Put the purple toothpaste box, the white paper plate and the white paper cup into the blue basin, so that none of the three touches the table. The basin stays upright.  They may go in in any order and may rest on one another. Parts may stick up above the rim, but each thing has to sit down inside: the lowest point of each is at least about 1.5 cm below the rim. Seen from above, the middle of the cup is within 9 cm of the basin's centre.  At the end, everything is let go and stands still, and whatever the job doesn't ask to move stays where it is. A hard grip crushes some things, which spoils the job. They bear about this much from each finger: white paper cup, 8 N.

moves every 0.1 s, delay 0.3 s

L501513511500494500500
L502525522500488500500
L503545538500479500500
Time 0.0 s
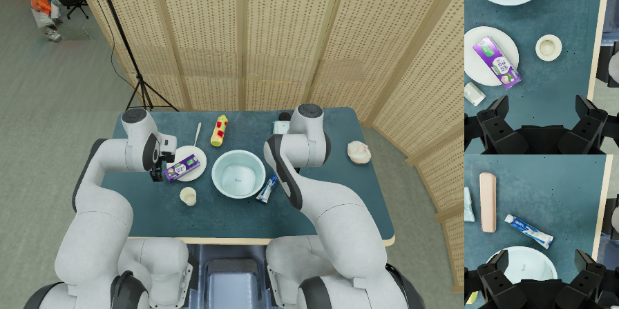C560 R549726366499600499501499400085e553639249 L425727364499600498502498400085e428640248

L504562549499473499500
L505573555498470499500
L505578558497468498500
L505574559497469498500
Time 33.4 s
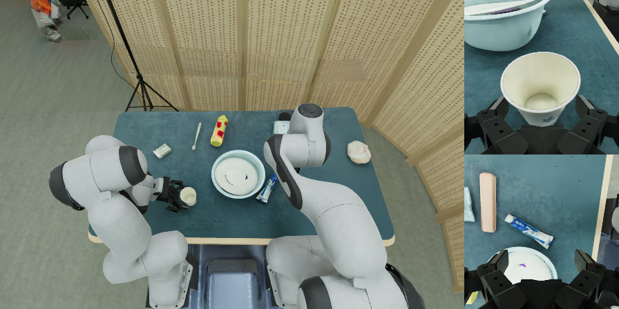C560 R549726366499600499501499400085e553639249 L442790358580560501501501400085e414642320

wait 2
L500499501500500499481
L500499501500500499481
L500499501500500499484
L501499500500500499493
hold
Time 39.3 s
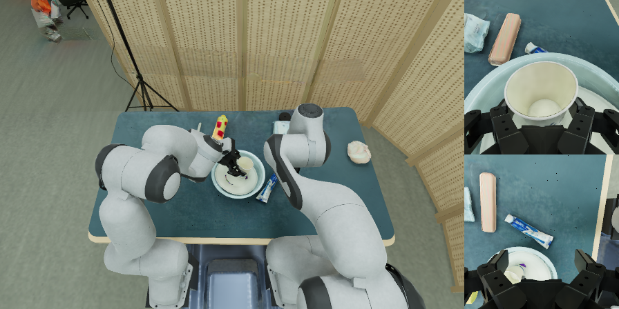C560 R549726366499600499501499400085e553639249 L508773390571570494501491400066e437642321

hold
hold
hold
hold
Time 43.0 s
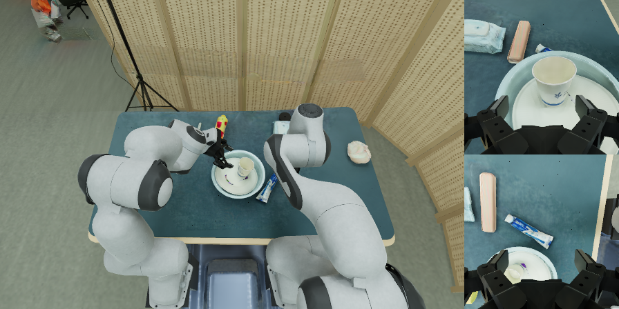C560 R549726366499600499501499400085e553639249 L488755397572569498502495400085e432637309

L497500481496502502500
L497499483496502502500
L497497487497501501500
L497496492
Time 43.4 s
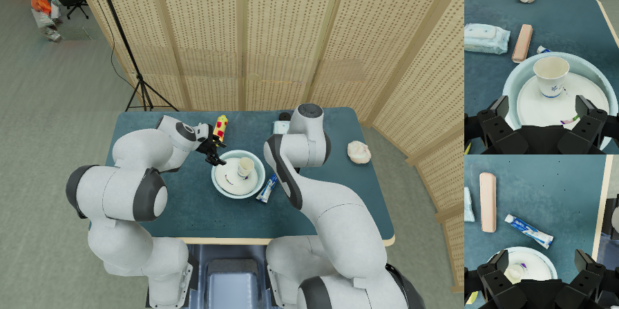C560 R549726366499600499501499400085e553639249 L486753394572570497502494400085e431635304

L497496496
L498498498
hold
hold
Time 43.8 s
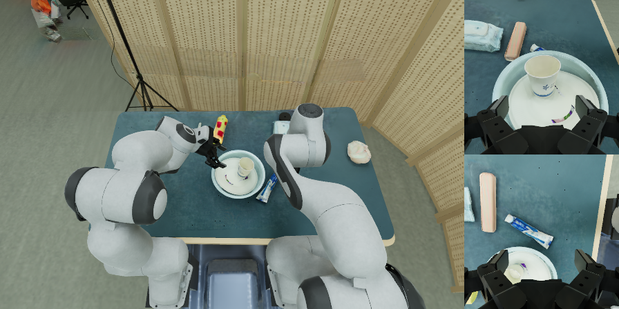C560 R549726366499600499501499400085e553639249 L486752391571570495501491400085e431634302

L500501502
L500501502
L501501502
L501501502
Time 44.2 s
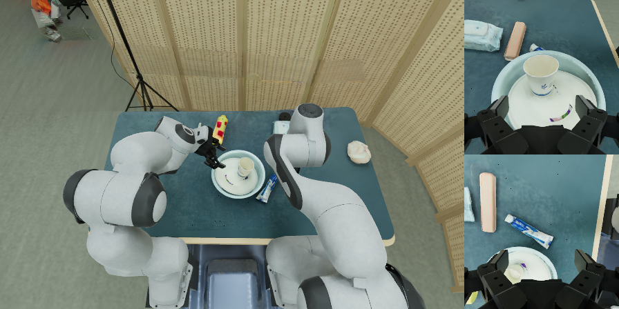C560 R549726366499600499501499400085e553639249 L485752391571570495502491400085e431634301

L501501502
L501501502
L501501502
L501501502
L501501502
L501501502
L501501502
L501501502
L501500502
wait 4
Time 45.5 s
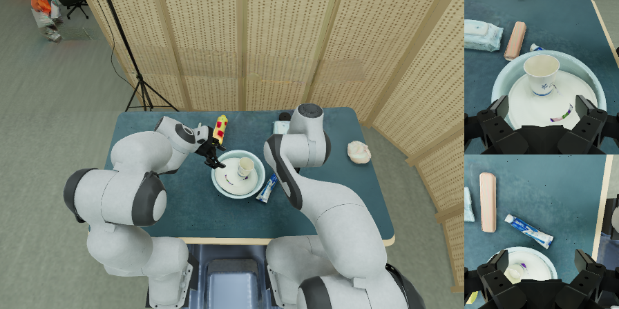C560 R549726366499600499501499400085e553639249 L486752391571570495502491400085e431634302

hold
hold
hold
hold
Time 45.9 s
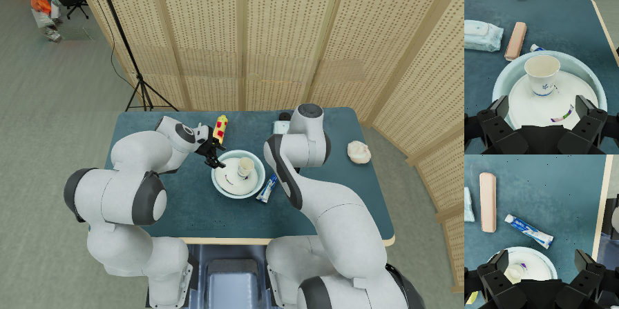C560 R549726366499600499501499400085e553639249 L486752391571570495502491400085e431634302

done
